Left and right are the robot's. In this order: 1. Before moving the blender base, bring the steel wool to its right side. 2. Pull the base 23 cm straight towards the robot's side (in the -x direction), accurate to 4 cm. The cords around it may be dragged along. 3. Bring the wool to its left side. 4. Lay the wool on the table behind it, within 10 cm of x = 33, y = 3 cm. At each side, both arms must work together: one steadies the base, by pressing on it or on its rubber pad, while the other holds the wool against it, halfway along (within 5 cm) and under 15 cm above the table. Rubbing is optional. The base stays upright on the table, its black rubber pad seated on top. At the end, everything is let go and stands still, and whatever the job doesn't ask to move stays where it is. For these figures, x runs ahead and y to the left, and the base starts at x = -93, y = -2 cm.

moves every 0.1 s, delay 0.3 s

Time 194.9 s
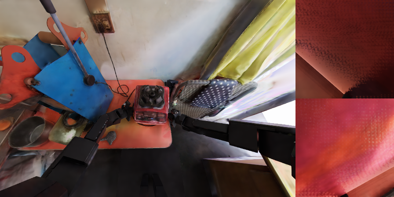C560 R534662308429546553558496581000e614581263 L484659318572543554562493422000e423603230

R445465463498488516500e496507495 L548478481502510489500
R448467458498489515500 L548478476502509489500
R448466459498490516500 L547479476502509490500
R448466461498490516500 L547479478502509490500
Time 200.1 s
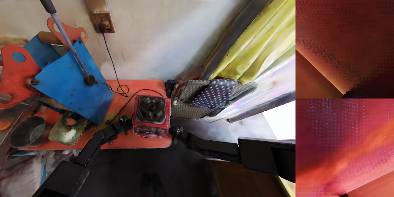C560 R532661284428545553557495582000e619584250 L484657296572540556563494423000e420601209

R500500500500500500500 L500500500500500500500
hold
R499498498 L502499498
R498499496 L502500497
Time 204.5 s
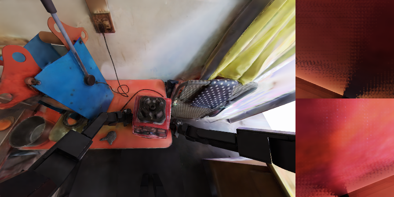C560 R533662291424547544551500586000e619581257 L486663304584547525529499404000e415598237

R446465484502494514500 L546465483503505484500
R445465480501494514500 L544466479503506485500
R444465476501493515500 L542466476503507486500
R443465473500493515500 L541465477504507486500
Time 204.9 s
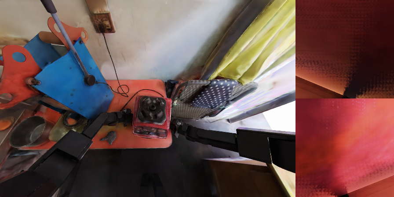C560 R533662291424547545550499586000e619581257 L486662304585546526530498405000e415598237

R444464472500494515500 L540465477504506486500
R444464470500493516500 L541465478504506486500
R445464467499493516500 L539465480504506486500
R446464471499493515500 L543464485504506486500e508505493
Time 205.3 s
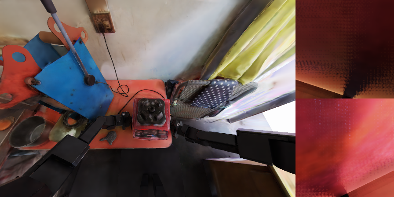C560 R533662290425547546551497586000e619581256 L484662298585546525530497405000e413598232

R445464469499492516500 L540465483504506487500
R445464469499492516500 L547461480504507486500e508505487
R444464469499492515500 L543465480504505487500
R445464469499493515500 L545464483504506486500e508505491
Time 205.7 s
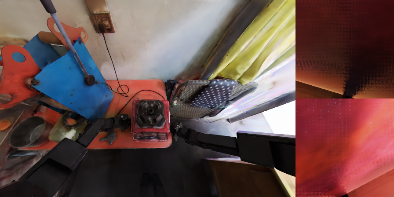C560 R532662288425547547551496586000e619582254 L483662295586545525530496405000e412597229

R446464469499493516500 L542465482504506487500
R447464469498492516500 L541466485503506486500
R446465470498492516500 L541466487504506486500
R447464470499492515500 L541466489504506487500
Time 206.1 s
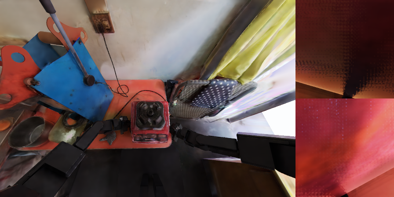C560 R531662286425547547551496586000e619583253 L482662292585546526531497405000e411597226

R448464471498492515500 L541466490504506487500
R448464472498493516500 L541466492504506487500
R449464472498493516500 L540466493504506487500
R449465472498493516500 L540466493504505487500
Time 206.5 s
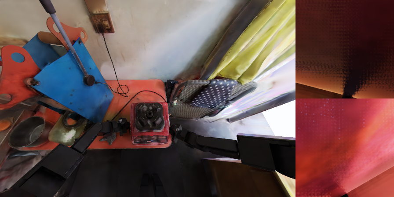C560 R531662284425547547551496586000e619583253 L482662289586545525530496405000e410596225

R500500500500500500500 L500500500500500500500
L500500500
R498498498 L501498500
R498499496 L501499499
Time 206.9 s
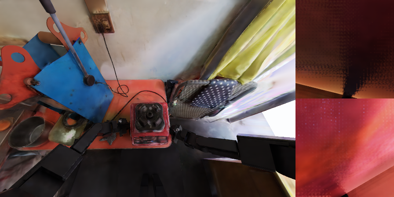C560 R531662284425546547551496586000e619583253 L482662289586545525530496405000e410596224

R498499497 L501499499
R498499497 L501499499
R498499497 L501499499
R498498498 L501499499
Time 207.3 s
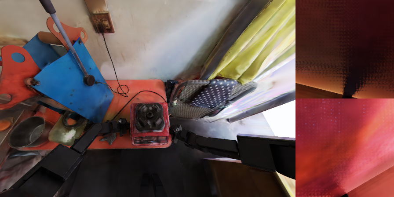C560 R531662284425546547551496586000e619583253 L482662289586545525530496405000e409596224

R498499498 L501499499
R498499498 L501499499
R498499498 L501499499
R498499498 L501499499
R502498497 L497498497
R506497497 L493497496
R514496495 L484495494
R522494493 L476493494
R525482489499503499500 L476487495498493505514
R528472486497507498500 L475483498496486510509
R527464485496510497500 L482478498498486509514
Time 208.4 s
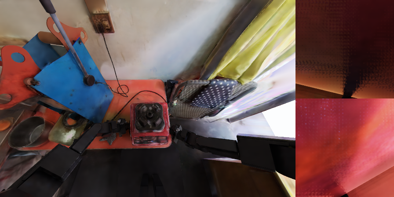C560 R531662284424545547550496586000e619582252 L481660288587542524529495404000e409595223

R525463487496511496500 L487478500498487507507
R522467489497509497500 L488481503499489506505
R524468490497510496500 L489484500499490506512
R525466490497511495500 L488486498497488506512
